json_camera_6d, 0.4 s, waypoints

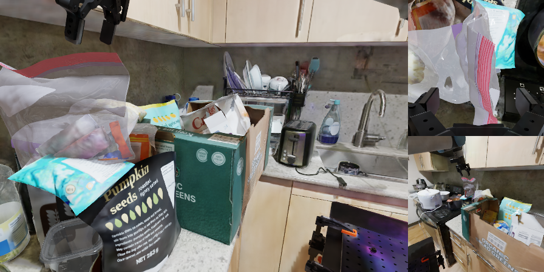R -187 -163 370, -40 82 40, -16 37 -91, 80. Camera 479, 2 -95 -31
{"arm": {"position": [-0.187, -0.163, 0.370], "rotation": [0.902, 0.432, 0.017, -0.161, 0.371, -0.915], "gripper": 0.080}}

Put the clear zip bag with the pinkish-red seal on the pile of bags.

{"arm": {"position": [-0.158, -0.172, 0.362], "rotation": [0.897, 0.442, 0.020, -0.161, 0.369, -0.916], "gripper": 0.080}}
